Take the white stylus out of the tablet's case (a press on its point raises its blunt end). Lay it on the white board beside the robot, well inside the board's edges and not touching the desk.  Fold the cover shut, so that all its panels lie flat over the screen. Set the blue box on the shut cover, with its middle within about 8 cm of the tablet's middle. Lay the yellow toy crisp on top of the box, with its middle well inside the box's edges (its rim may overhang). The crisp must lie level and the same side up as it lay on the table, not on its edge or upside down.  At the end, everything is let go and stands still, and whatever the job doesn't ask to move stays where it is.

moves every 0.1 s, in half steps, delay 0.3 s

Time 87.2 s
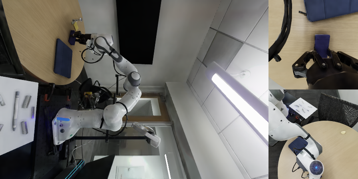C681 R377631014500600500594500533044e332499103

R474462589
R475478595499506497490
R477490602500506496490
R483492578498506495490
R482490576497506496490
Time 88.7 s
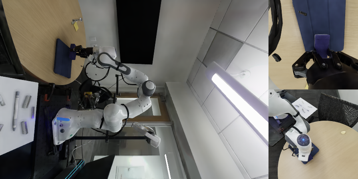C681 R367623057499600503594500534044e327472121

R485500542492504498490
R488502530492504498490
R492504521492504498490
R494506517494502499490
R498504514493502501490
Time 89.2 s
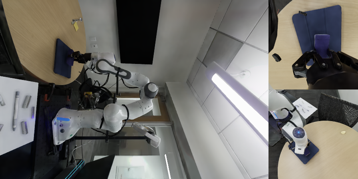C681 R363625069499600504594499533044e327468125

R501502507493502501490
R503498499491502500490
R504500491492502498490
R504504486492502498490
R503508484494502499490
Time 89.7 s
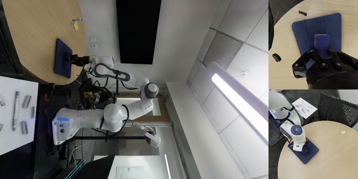C681 R362627075499600504594500533044e328467126

R506512483494502499490
R509512482494502499490
R511510481495502497490
R513508482495502497490
R514508480495502497490
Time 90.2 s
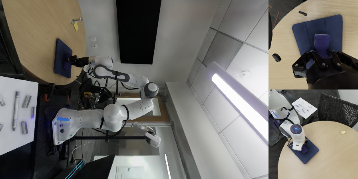C681 R361628076498600503594501533044e329467126

R514508480495502497490
R512508479495502497490
R510506483
R508506484
R505504489
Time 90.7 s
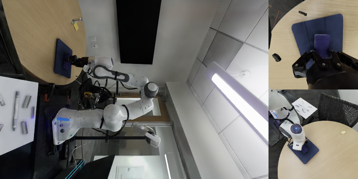C681 R361629076499600502595501532044e329468126

R502502492
hold
hold
hold
hold
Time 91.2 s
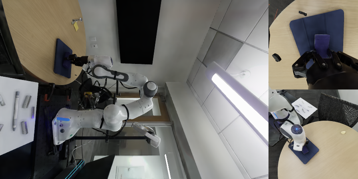C681 R362630074500600501595500532044e330469124

hold
R499498502500500500526
R499498502500500500526
R499498502500500500526
R499498502500500500519
R499498502500500500510
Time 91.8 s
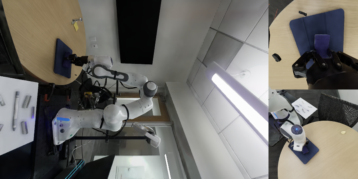C681 R362630073500600500595500532051e330469124

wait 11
R499482502
R500466500
R502436501
R501412503
R526422510
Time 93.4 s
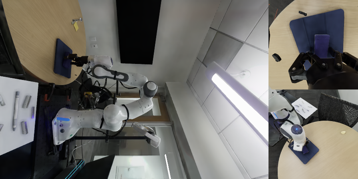C681 R363629073500600500595500532070e329468126

R551442518504502502500
R570466524
R585488527505506503500
R593498524504508502500
R598502517504510502500
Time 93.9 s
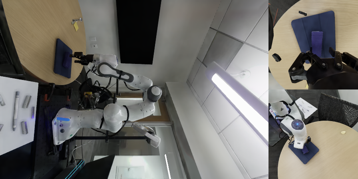C681 R369617073500600498595500532070e330462133

R600504512504510500500
R600510507506510501500
R601514506506510501500
R603518506506510501505
R605520507506512501505
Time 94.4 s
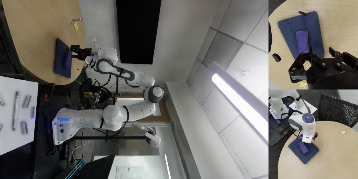C681 R386616078500600498596501529070e337462134

R603520506506512501500
R603522506506510501500
R603522506506510501500
R601522506505510503500
R601524506505512503500
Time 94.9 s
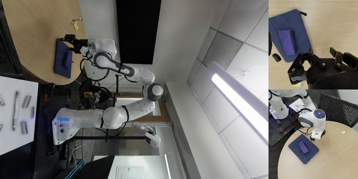C681 R404616081501600498597500524075e344465132

R603524506505512503500
R603524506505510503500
R603524506507510503500
R603524506507510503500
R603526506507512503500
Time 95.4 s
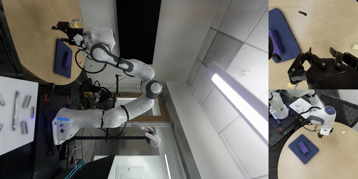C681 R422617083501600498598500520075e352470130

R604528509508512502506
R606528510508512502506
R603528511507510503500
R603528511505510503500
R605528512505512503500
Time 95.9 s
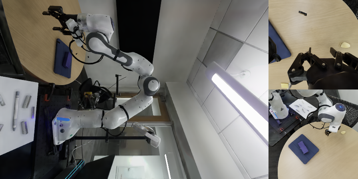C681 R438617085501600498599500517079e360474129

R605530512507512503500
R600530512507512503500
R593530508507510503500
R581532507507510503500
R567530507507508503500
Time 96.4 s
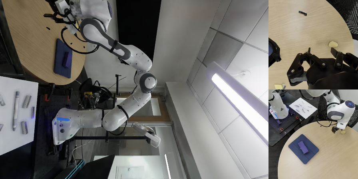C681 R458618088501600497599499512081e370482129

R553530505507508503500
R542528504507508503500
R535526505507506503500
R530526507507506503500
R527526508507506503500
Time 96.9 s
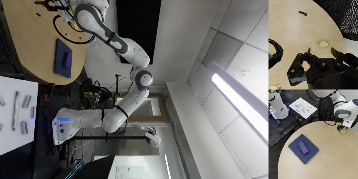C681 R469619089501600497600499509081e376488129

R526526510507506503500
R524524509507506503500
R524524509507506503500
R518524509507506503500
R512524508507504503500
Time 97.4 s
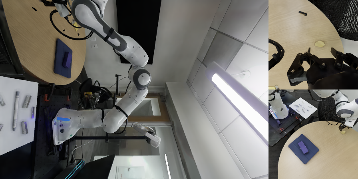C681 R474619089501600497600499508081e379491129

R506524507506504505500
R503524508506504505500
R503524508506504505500
R503524508507504503500
R504520506505502503500
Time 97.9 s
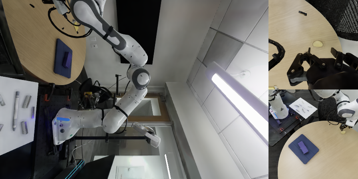C681 R475619089501600497600499508081e380493129

R505514504
R502508501
hold
hold
R498496499
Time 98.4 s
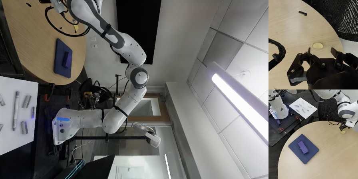C681 R476622090499600500600501505081e382495129

R498496499
R497496501
R497498501
R497498501
R497498501
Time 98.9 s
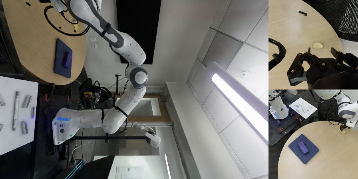C681 R476622090500600500600500506081e382496129

R497498501
R497498501
R497498501
R497498501
R497498501
R497498501
R497498501
R497498501
R492518498500506500500
R490536498500510500500
R490542498500510500500
R496548498501512498500
R505548498499512497500
R510546498498510495500
R512542497498510495500
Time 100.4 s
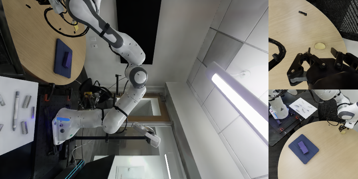C681 R473626089498600501600502504081e382496129

R514536498498508495500
R516532499497508496500
R518532500497506496500
R519532498495506496500
R521532497496506494500
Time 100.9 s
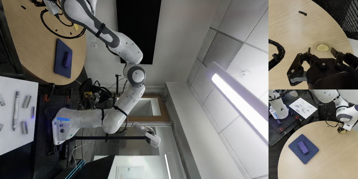C681 R472631089497600502600502502081e383499128

R520528496496506494500
R520522496497506496500
R520518494497506496500
R520516494497504496500
R520516494497504496500
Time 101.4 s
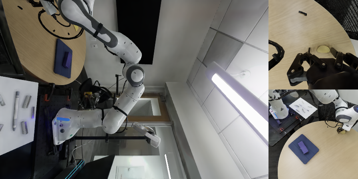C681 R471633090498600502600502501081e383500128

R520516496497504496500
R517516497497504496500
R512512497
R506506496
R503500495
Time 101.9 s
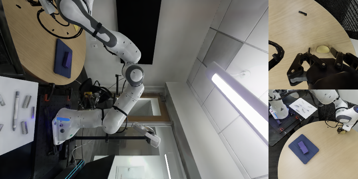C681 R473635090499600502600501500081e384501128

R500496496
R497496496
R496498498
R496498500
R496498500
